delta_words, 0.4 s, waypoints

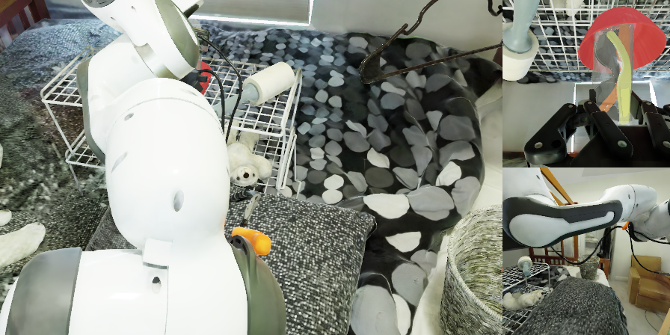R -133 453 796, 17 68 71, -97 -1 24, 45. Camera 900, -1 71 70, 100 1 0

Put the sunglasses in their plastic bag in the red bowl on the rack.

R left 7 down 5 away 9 tipnear 1 ccw 1 close 40
